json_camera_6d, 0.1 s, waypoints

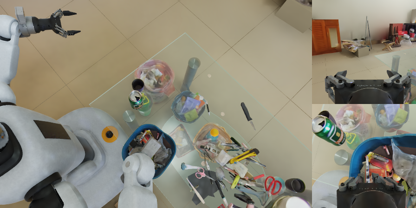R -72 166 931, -7 -13 99, 77 63 14, 22. L -370 -391 984, 92 -19 33, 29 92 -26, 102. Camera 1016, 0 -28 -96
{"right": {"position": [-0.072, 0.166, 0.931], "rotation": [0.638, -0.768, -0.049, 0.766, 0.628, 0.138], "gripper": 0.022}, "left": {"position": [-0.370, -0.391, 0.984], "rotation": [0.251, -0.339, -0.907, 0.287, 0.921, -0.265], "gripper": 0.102}}

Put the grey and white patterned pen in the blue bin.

{"right": {"position": [-0.071, 0.167, 0.932], "rotation": [0.646, -0.762, -0.050, 0.760, 0.636, 0.134], "gripper": 0.022}, "left": {"position": [-0.370, -0.391, 0.984], "rotation": [0.251, -0.339, -0.907, 0.287, 0.921, -0.265], "gripper": 0.102}}
